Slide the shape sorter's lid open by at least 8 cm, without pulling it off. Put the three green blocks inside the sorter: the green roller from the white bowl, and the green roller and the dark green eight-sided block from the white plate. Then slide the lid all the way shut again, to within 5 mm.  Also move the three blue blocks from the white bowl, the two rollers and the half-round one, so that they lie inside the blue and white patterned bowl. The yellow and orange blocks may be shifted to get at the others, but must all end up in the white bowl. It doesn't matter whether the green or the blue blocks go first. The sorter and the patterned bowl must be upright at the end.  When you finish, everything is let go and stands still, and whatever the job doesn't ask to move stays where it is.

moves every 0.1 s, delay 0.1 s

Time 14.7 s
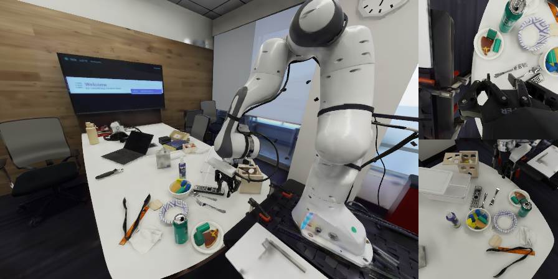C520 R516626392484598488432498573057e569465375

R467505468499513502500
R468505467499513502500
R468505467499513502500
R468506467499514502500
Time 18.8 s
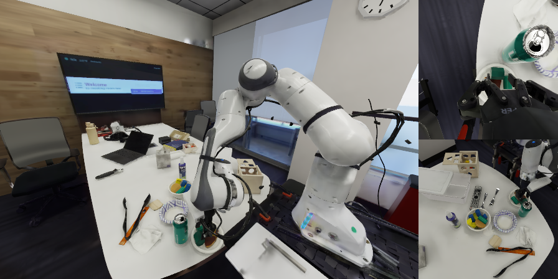C520 R490654364476597490455498589057e539501393

R491520501e486515490
R493518500
R494513499
R494512499
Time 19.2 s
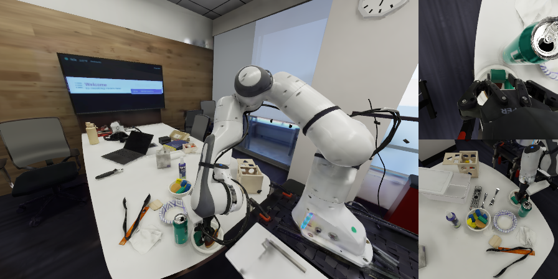C520 R489659364476597490455498589057e537505393

R495514500
R496513501e491507490
R498508501501499499500e493501490
R501502500
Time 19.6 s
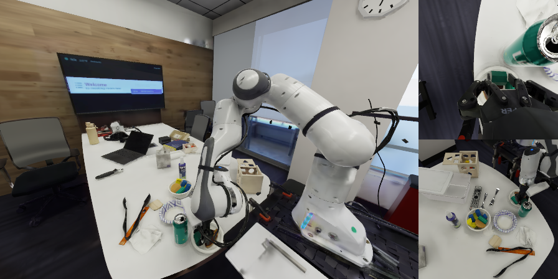C520 R489662364476597490455498589057e536507392

hold
hold
hold
hold
R500499500500499499460
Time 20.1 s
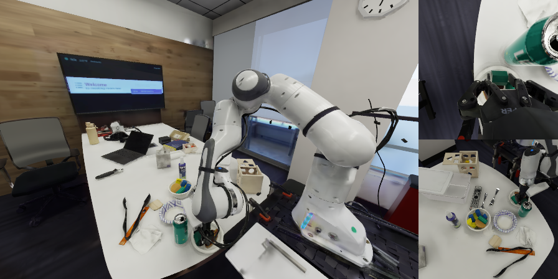C520 R489662364476597490455498589057e535508392

R499498501500500499460
R499498501500500499460
R498498501499500500460
R499498500499500500460
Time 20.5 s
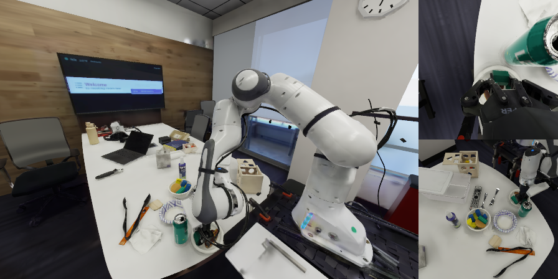C520 R489662364477597491454497589042e534507390

R500499500499500500460
R501500500499500500460
hold
hold
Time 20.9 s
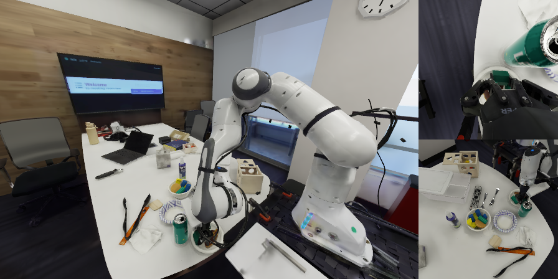C520 R489662364477597490454498589042e535506390

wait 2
R506487499
R510474498499500499490
R511463497
R510455496
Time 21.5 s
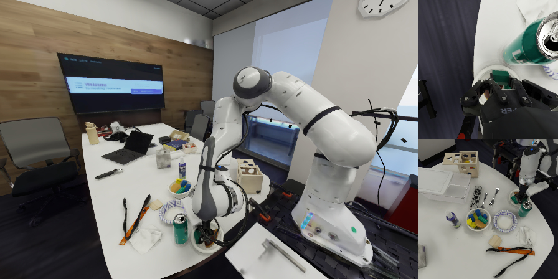C520 R489660364477597490455499589042e536504390

R508441497501499500490
R508431499e535423454
R509422500e546415440
R511417501503498499490
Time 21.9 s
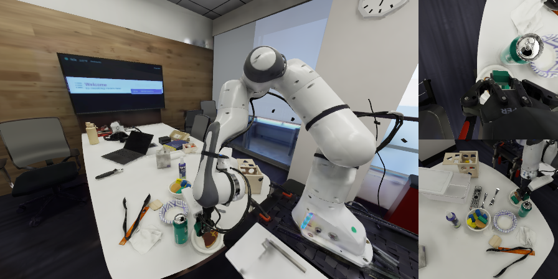C520 R489644364477596488455500589041e544487382

R519427511504495499490
R525438519504492499490
R533459528504490499490e549459467
R539477535504488498490e537474481
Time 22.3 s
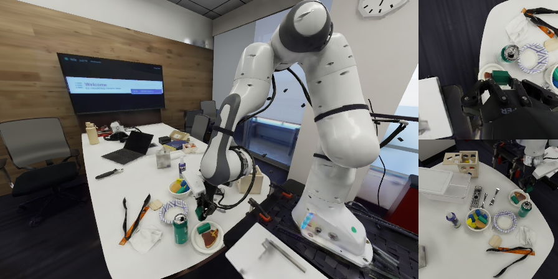C520 R492627366478597489452499587041e556470371

R539489537504487498490
R536494536504486498490
R535496536504486499490
R534496536504485499490
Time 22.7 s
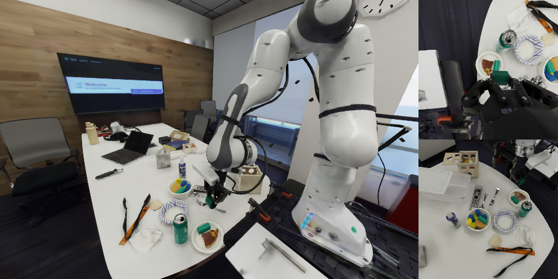C520 R505623378482598489442498581041e566464367

R533495536504484499490
R533495535504484498490
R533494535504484498490
R533494535503484499490
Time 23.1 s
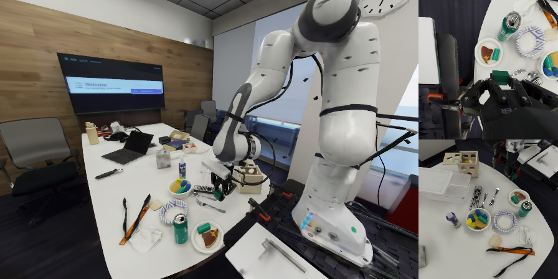C520 R515623389485598490432497573041e571462369

R533494535503484499490
R533494535504484499490
R532494536504484499490
R531494535504484498490
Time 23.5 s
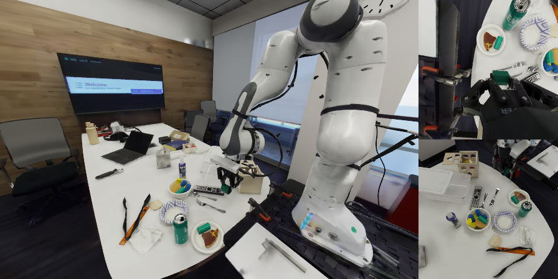C520 R523622398488599490424497565041e575461370

R529495536503484499490
R527495538503484499490
R527496539503484499490
R527496540503484499490
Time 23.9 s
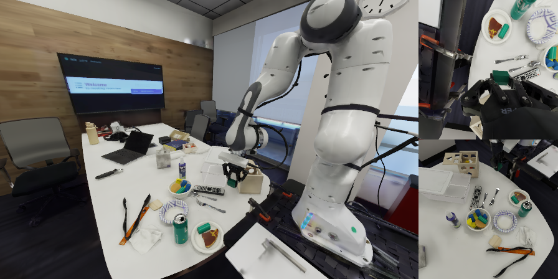C520 R533621408491599491416497555041e579460372

R526498540503484499490
R526499540503484499490
R526500540503484499490
R527501541503483498490
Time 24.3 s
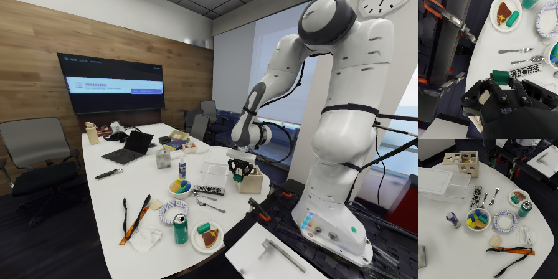C520 R542621419493599492410497544041e582460375

R527501541503483498490
R527501542503484498490
R528502542503484498490
R528503542503484498490
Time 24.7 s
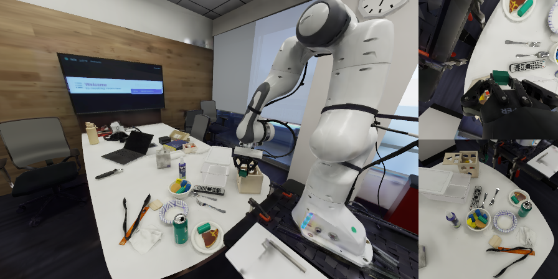C520 R552620429496600494405498531041e585460377

R528504542503483498490
R527505541502484498490
R519505532502487498490
R516506530502488498490
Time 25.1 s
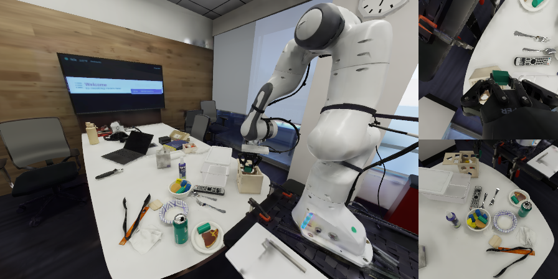C520 R561619439498600497402499520041e588461379

R512507527502488499490
R511507526502489499490
R511508524502490499490
R508508521502492499490
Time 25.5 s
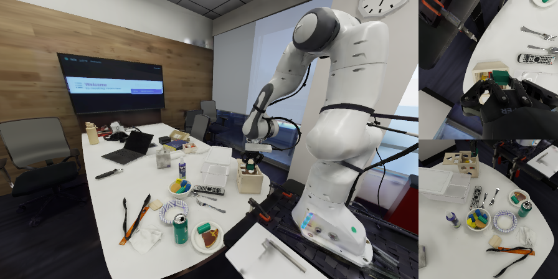C520 R566619445499600498401499512041e589461382

R507509518502493499490
R506510516502494499490
R506511515502494499490
R507511515502494499490
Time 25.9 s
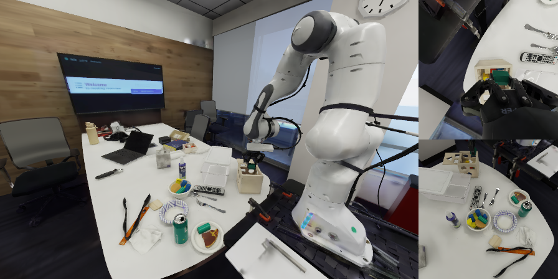C520 R568619447499600498400500510041e589462383

R507511515502494499490
R506511515502494499490
R503510514503495499490
R501509513503495500490
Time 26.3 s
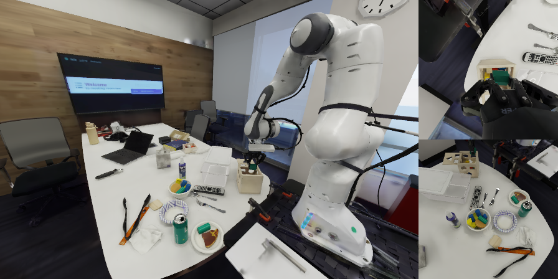C520 R571621448500600497400500508041e589463385

R499508513503495500490
R499507513503496500490
R498506513503496500490
R498507512503496500490
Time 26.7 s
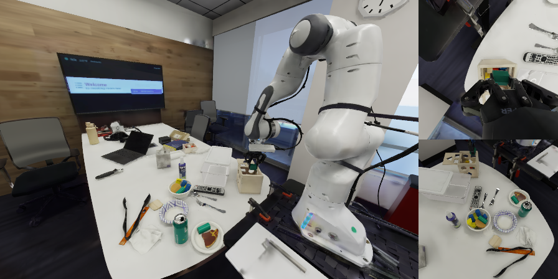C520 R571621448500600498400500508041e589463385

R499507510502496500490
R499506507
R499503504
R499501502
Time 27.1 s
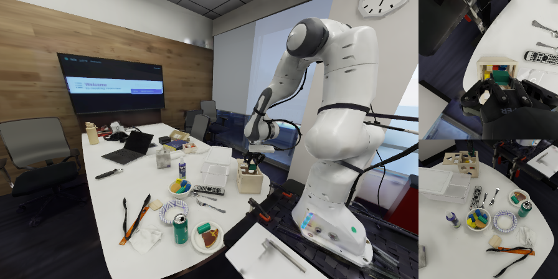C520 R571623451500600500400500504041e588464388

R499499500
R499498499
R499497498
R499498498
R499497498
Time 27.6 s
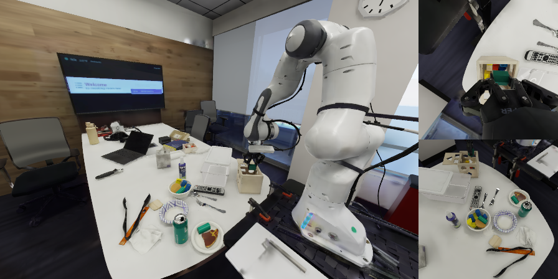C520 R571623451500600500400500504041e588465388

R500497498
R500497498
R500498498
R500497498
R501505503501501496490
R502514508501502492490
R503526508500502493490
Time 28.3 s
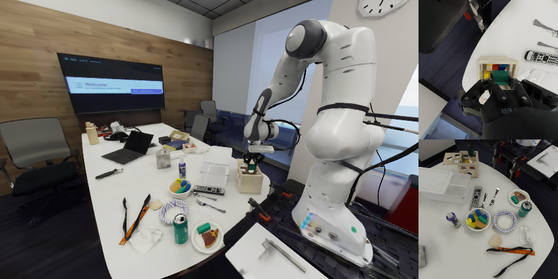C520 R571623452502600500400502503041e588465389

R502538508500501496490
R501546507
R502549506500502498490
R502548504500502498490
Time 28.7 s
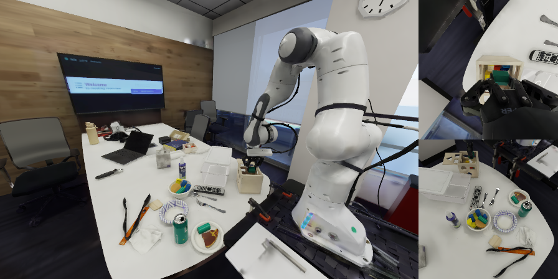C520 R571630452505600500400505503041e584469394

R501544504500503499490
R500535504
R499530503
R498525503
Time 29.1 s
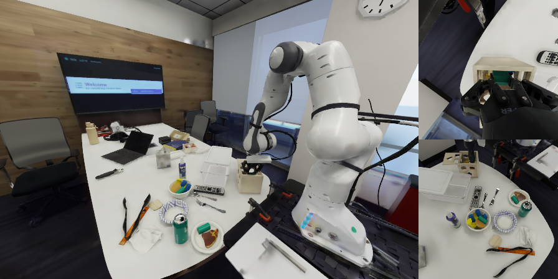C520 R572640452506600500400506503041e581475402

R498523502
R498521502
R499520502
R500514499500502499514
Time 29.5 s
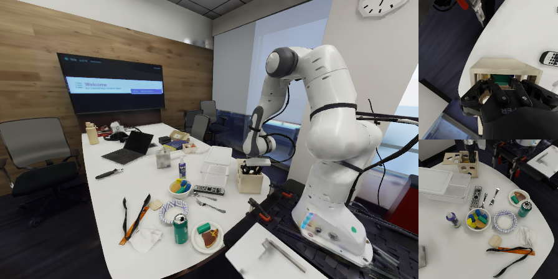C520 R571644451506600500400506503041e579478405

R501509497499502499507
R501506497499502499507
R501506498
R501506498
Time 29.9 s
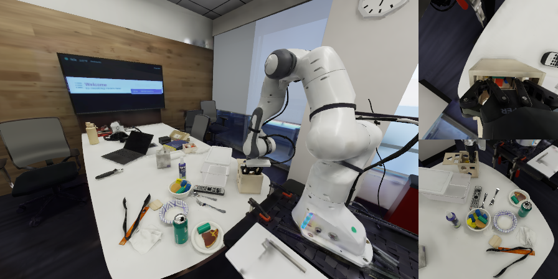C520 R572645451506600500400506503048e579479406

R501506498
R501506498
R501506498
R501506498
R500505499
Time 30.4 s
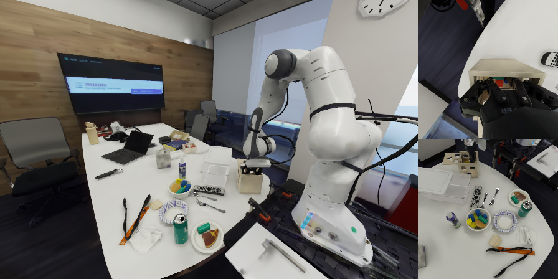C520 R572645451506600500400506504048e579480406

R500504500
R499502502
R499501502
R500500502
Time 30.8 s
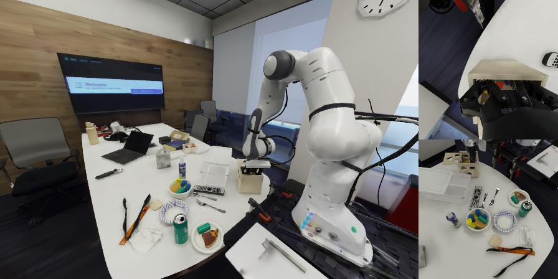C520 R572646450506600499400506505048e578480406

hold
hold
hold
hold
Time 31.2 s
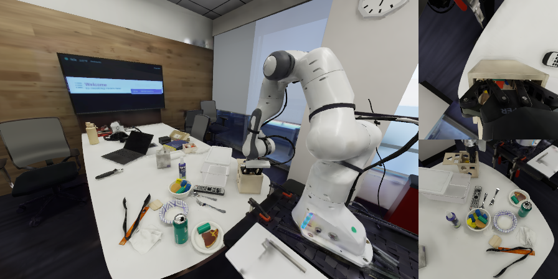C520 R572646450506600499400506505048e578480406

hold
R501485496
R502471493500499499500
R502450492
R503432490499501500500
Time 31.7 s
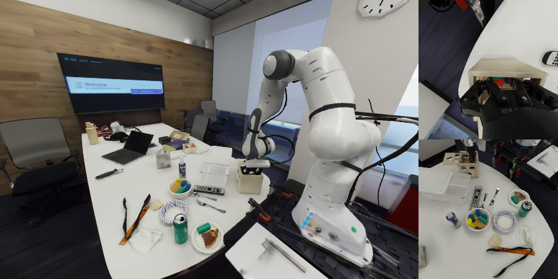C520 R572645451507600500400507505048e578479404

R494429492499503501500
R487433494499504501500
R475452493498509501494
R466472492496514501494
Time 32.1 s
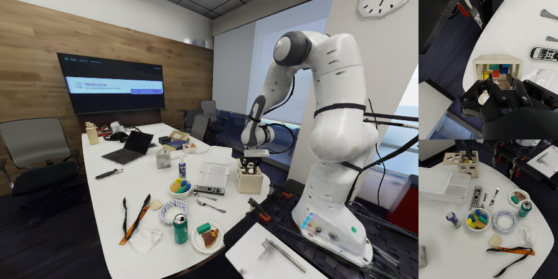C520 R567626453507600500401507509047e581469393

R460487491495517500500
R457495493495519500500
R455498495495519500500
R456500496496520500500
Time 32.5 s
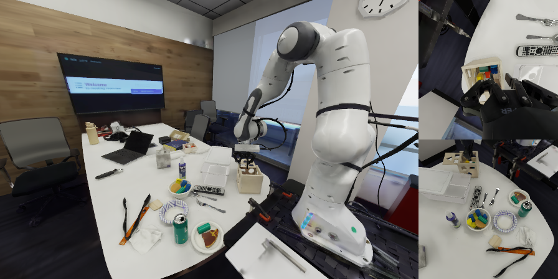C520 R554622451505600495404506527042e578467388

R457501498495520500500
R458502498495520500500
R458502499495520500500
R457502499495520500500
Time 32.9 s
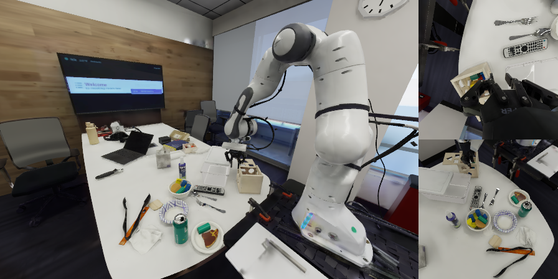C520 R540622451503600491411507546042e573469388

R457502499495520500500
R457502499495520500500
R457502499495520500500
R457502499495520500500
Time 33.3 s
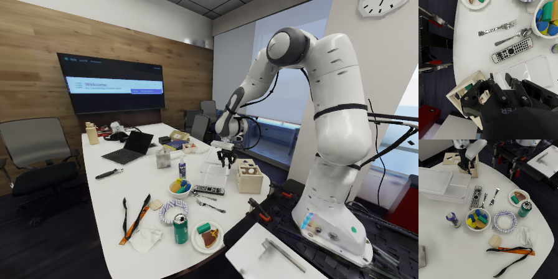C520 R528622450501599488421508561042e569471389

R457502500495520500500
R457502500495520500500
R457502500495520500500
R457501500495521500500
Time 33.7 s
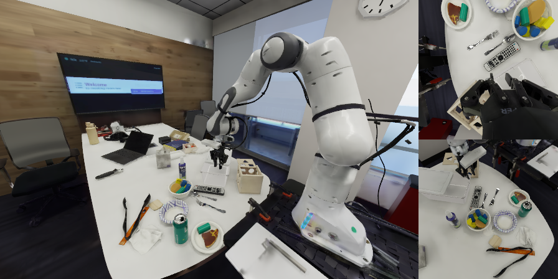C520 R514622450497599485435509575042e564474390

R457501501495521500500
R457501501495521500500
R457502502495520500500
R457502502495520500500
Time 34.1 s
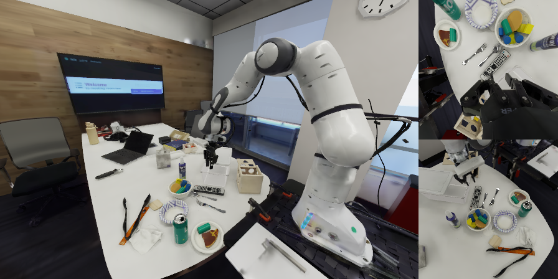C520 R500622449493598483452511587042e558478391

R457502502495520500500
R457502502495520500500
R457502503495521501500
R458502503495520501500
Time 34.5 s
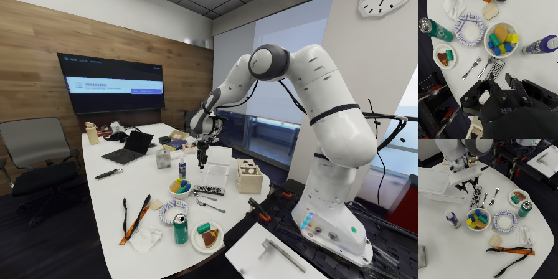C520 R486622449489598482471514595042e553482391

R470502504496515500500
R475506503496512500500
R478509503497511500500
R480510503497510501500
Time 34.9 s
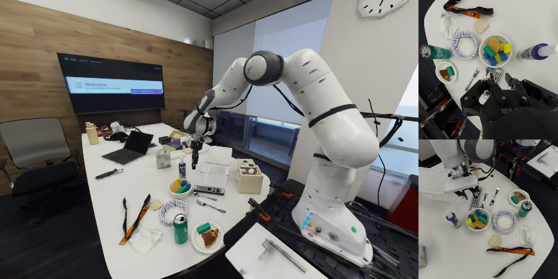C520 R476622449486597482485516598042e549486391

R484509503498508501500
R490510502498505501500
R495510502498503501500
R498510501
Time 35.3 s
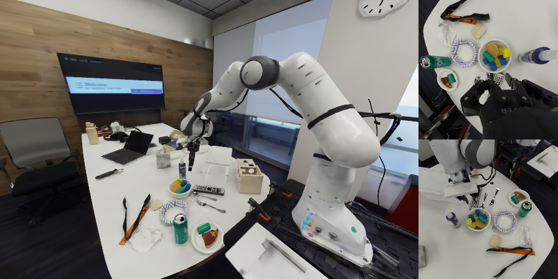C520 R471625448485597481492517598042e547490392

R499510501
R500510501
R499509501500501501500
R499509502
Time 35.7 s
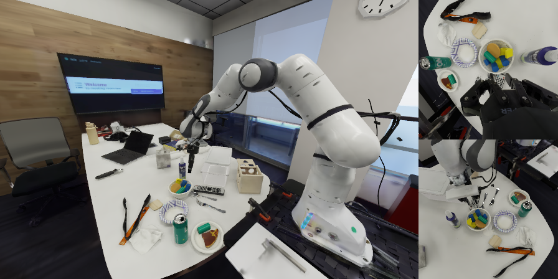C520 R470628446485597480492519598042e545491392

R499506504
R499504505
R500502506
R500501506
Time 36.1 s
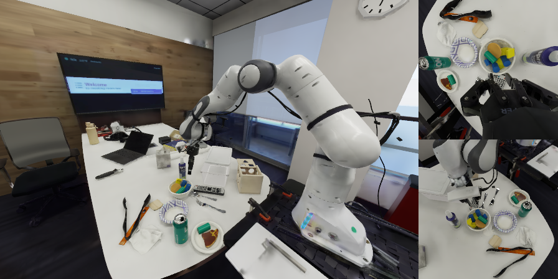C520 R470629445485597480492519598042e545492392

R500500506
R500501505
R501501504
R501500503
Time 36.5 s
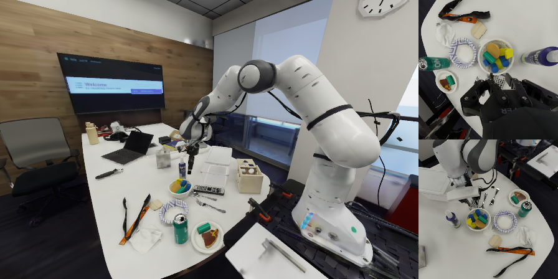C520 R470629446484597481492518598042e545492393

hold
hold
hold
hold
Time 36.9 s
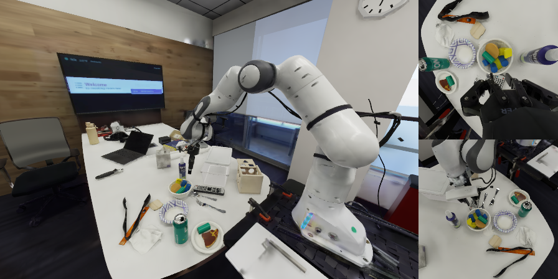C520 R470629447483597481493518598042e546492393

hold
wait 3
R497509500500500499500
R493517501499502499500
R493524499499502499500
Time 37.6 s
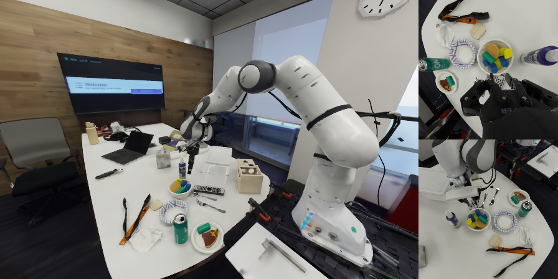C520 R470630447484597481493519598042e545493394

R493528498498503498500
R493533496499502499500
R492536495
R492527496
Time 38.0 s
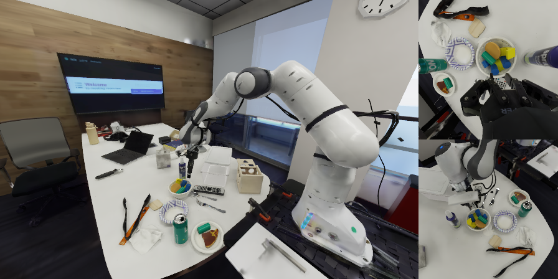C520 R469639446485597479494520598042e542499395

R492526496
R492523497
R493518497
R494518497
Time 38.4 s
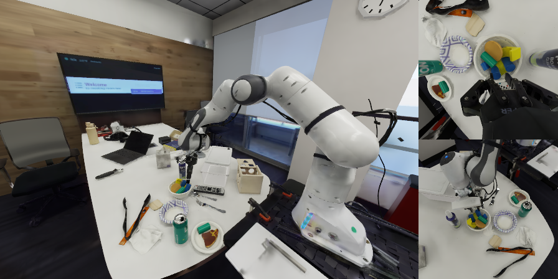C520 R468646444485597479494520598042e540504396

R495516497
R495515497
R496511498
R496509499
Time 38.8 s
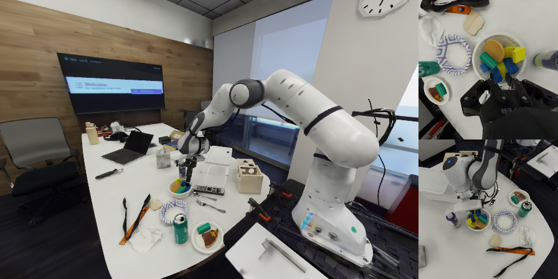C520 R467650443485597479494520598042e539507397

R497509499
R497507499
R500504497
R502501496500501499500
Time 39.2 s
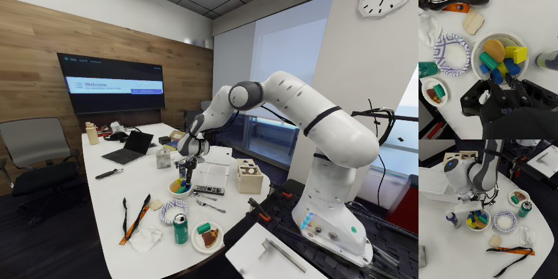C520 R467653443485597479495520598042e539508397

R503499496
R503499496
R503499496
R503499496
R503499496
R503499496
R503498497
R503498498
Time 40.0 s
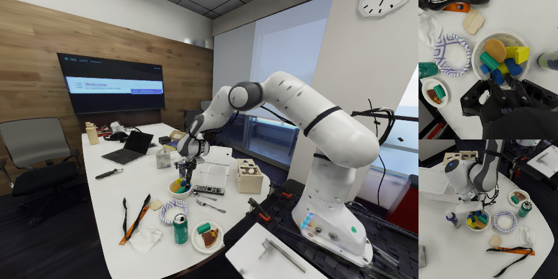C520 R467653442485597479495521598042e538509397

R503497500
R503497501
R502497501
R501497501
